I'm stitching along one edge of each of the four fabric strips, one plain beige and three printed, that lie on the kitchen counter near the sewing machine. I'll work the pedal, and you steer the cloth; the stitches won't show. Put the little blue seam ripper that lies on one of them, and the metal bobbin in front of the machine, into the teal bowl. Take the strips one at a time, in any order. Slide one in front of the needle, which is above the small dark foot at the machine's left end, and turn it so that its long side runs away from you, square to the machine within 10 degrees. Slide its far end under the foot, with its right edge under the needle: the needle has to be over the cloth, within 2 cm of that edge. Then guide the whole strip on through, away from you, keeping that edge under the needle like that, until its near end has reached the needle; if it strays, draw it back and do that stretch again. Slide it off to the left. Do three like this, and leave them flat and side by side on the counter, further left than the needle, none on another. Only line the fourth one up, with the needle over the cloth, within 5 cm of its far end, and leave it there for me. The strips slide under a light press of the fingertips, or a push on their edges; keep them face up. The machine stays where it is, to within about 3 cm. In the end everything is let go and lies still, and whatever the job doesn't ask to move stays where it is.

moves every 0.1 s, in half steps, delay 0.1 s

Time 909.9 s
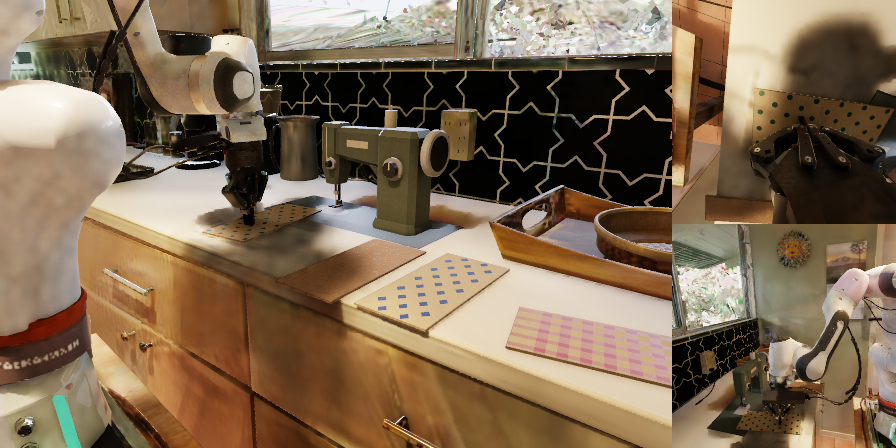C517 R456572489501600503541497591000e429436395

R484532448492510502500
R485532450492508502500
R485534452492508502500
R487534452492508502500
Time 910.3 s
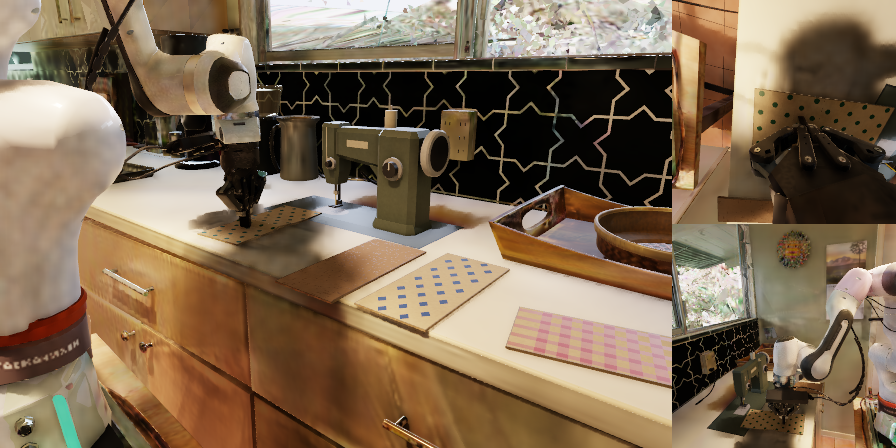C517 R455572486501600503546497589000e428435392

R488534455492506502500
R488534462490504503500
R489534466490502503500
R490534468490502503500
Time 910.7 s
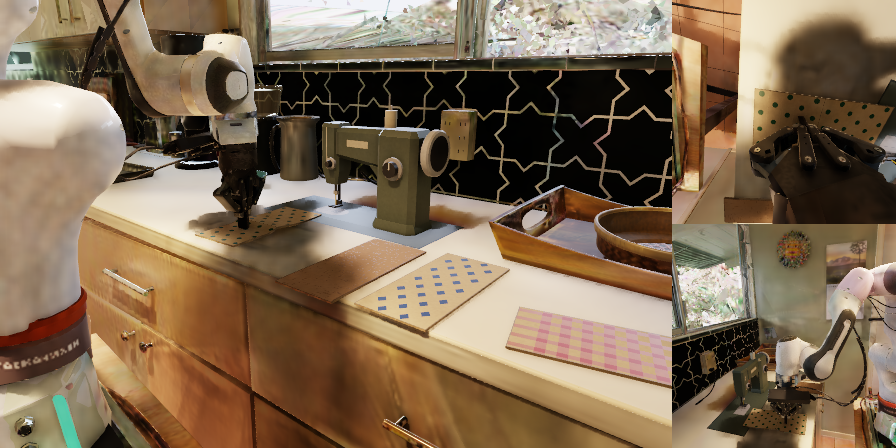C517 R454572484501600503548496587000e428435391

R491534469490502503500
R500500500500500500500
hold
hold
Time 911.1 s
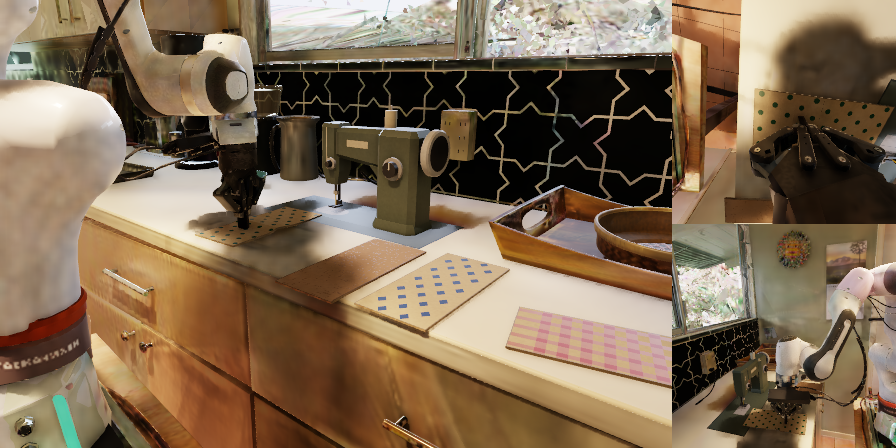C517 R454572484501600503549496587000e428435391

hold
hold
hold
hold
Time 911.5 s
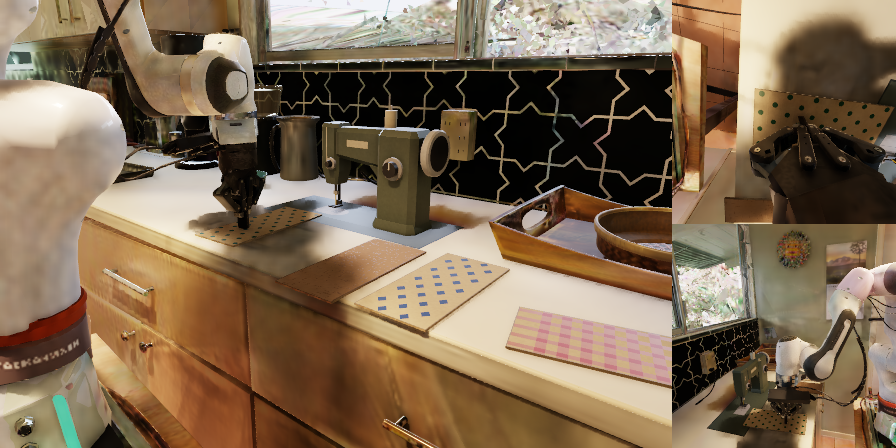C517 R454572484501600503549496587000e428435391

hold
R500508500
R500516500
R502516501496500493500
R507516504492502488500
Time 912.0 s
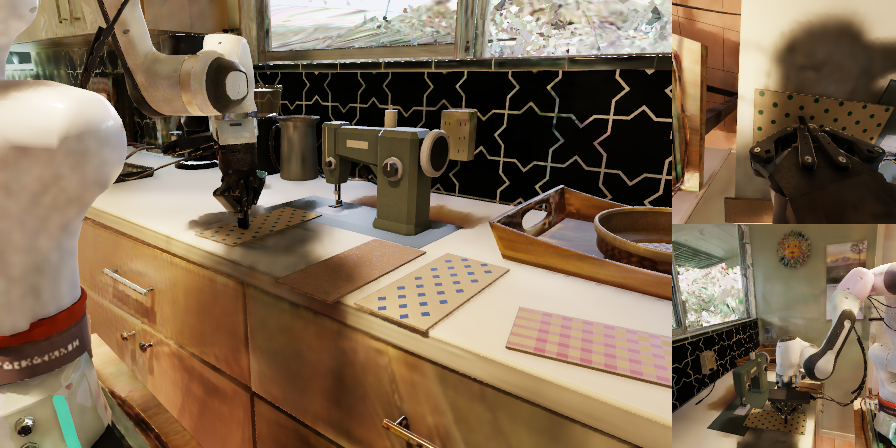C517 R454572484502600503549496587000e428435391

R511514507485502479500
R516514512480504475500
R519512515475504472500
R522512518472506469500
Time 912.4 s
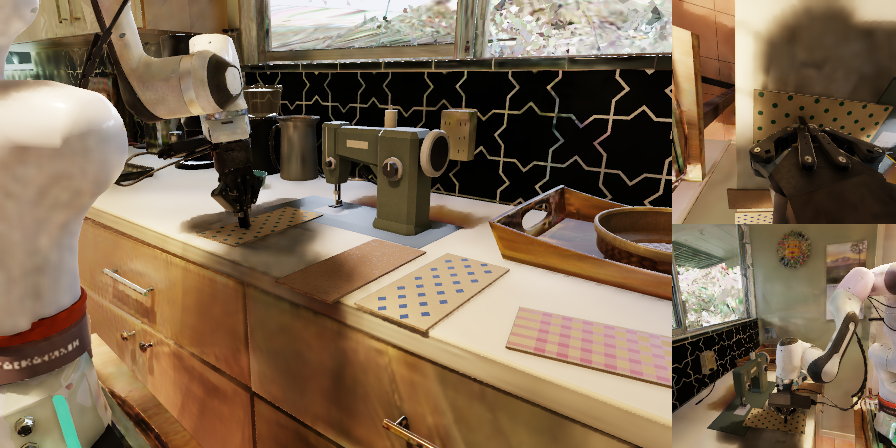C517 R455572484512599499548495587000e427435392

R519514519478506477500
R517512522478506477500
R517512522478504475500
R514512519481504481500
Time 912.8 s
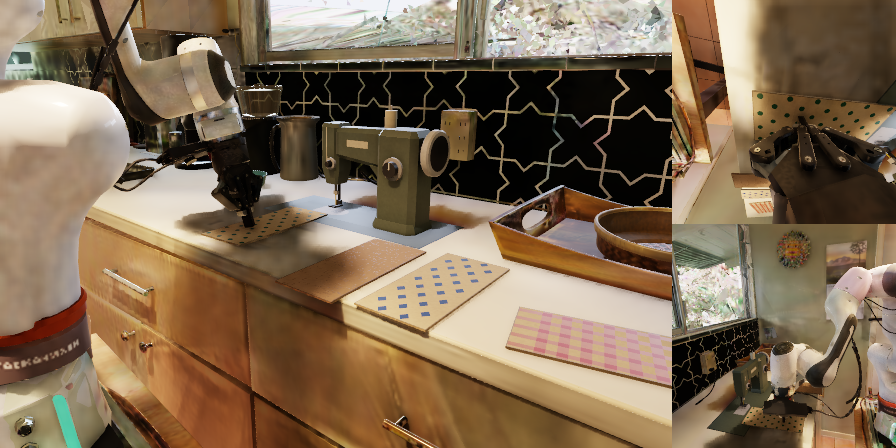C517 R458572485525596490550497587000e427437397

R510512520482504482500
R512512519482504482500
R509512516485502486500
R507512515489502491500
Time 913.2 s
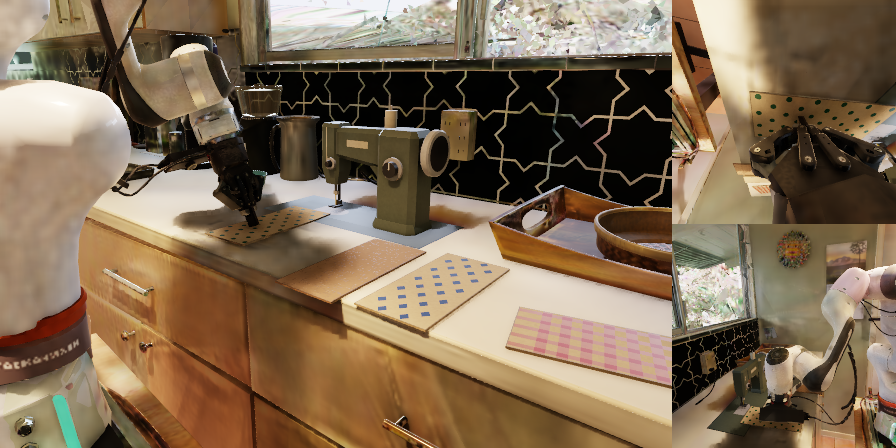C517 R459571486534593483550498586000e426438401

R504512511493502496500
R503512510493500498500
R500512508493500498500
R500512508493500498500
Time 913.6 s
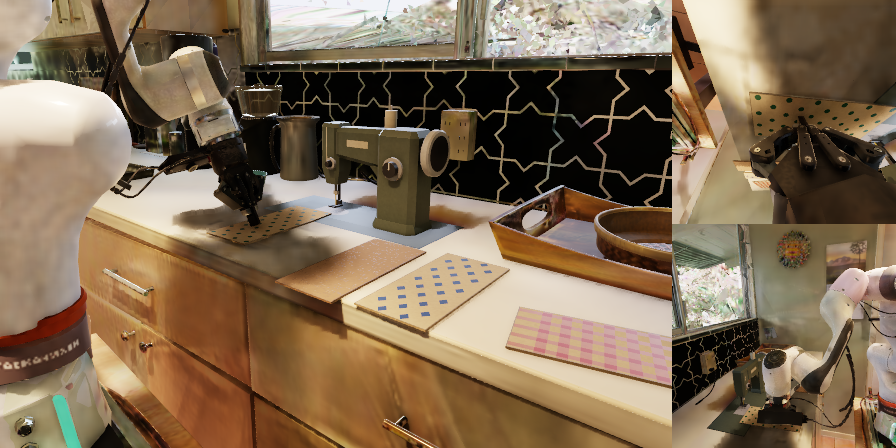C517 R460571486536591481551498586000e426439403

R500512508
R500512508
R500512506
R499512504
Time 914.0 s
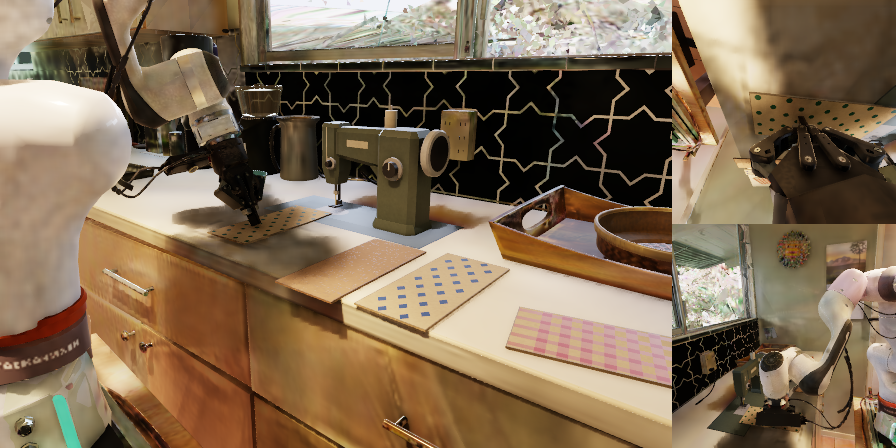C517 R460571487537590479551500586000e426440405

R499512502
R499512502
R499512502
R507512508
R512512513
R522512525
R531512532
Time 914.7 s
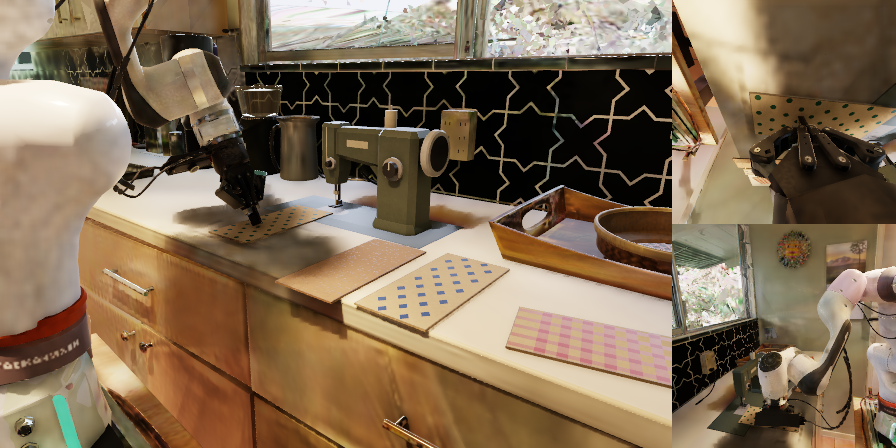C517 R461571488537590479551499586000e426440406

R538514543
R544514547
R547514550
R547514550
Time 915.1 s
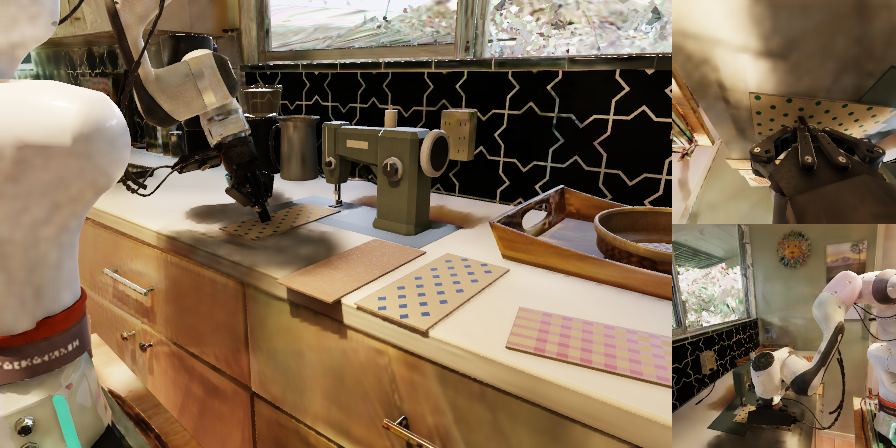C517 R465571494538590479552498585000e427442410

R545514551
R543514552497498505500
R541514552495498506500
R539514553496498507500
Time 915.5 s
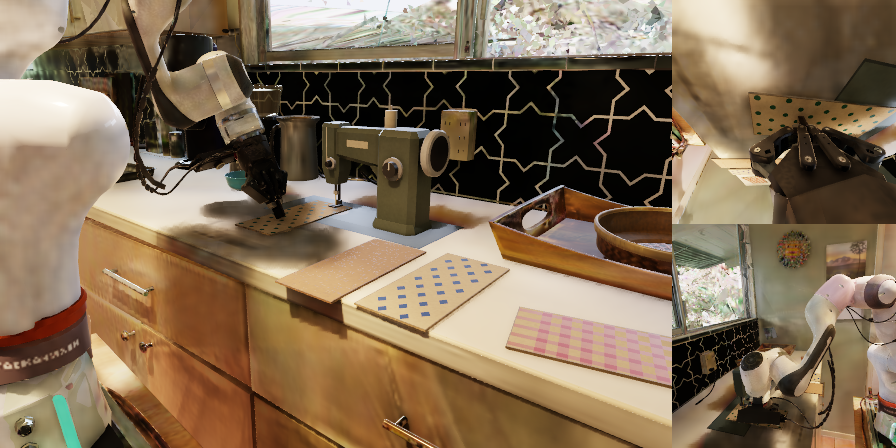C517 R472571501539590479552497586000e428446415

R535514554496500507500
R535514554498500507500
R536514556499500509500
R534514556499498509500
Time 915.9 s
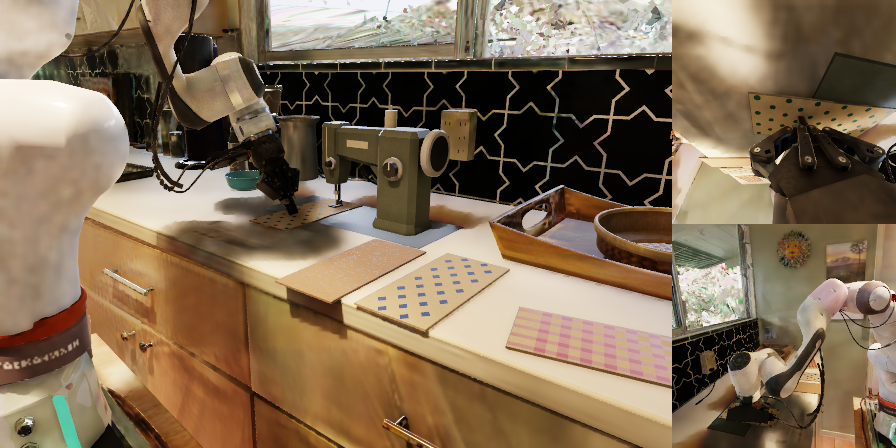C517 R478571508540589479552497585000e430450421

R534514556497498509500
R534516556497498509500
R535516558499498509500
R535516558499498509500
